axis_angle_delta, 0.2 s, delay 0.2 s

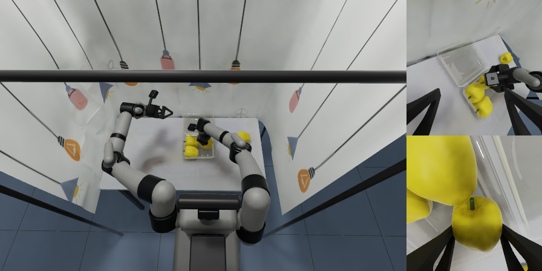R 511 23 58, 3 4 -100, 92 -40 1, 60. L 572 238 256, 37 -71 -60, -49 -70 52, 88. Camera -157 3 1252, 51 2 -86, 3 -100 -1

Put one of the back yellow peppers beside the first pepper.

right position: -0.3 -0.1 0.8; rotation: 0.55 0.37 0.75 0.9; gripper: 1.9
left position: 0.0 0.0 0.0; gripper: 9.0
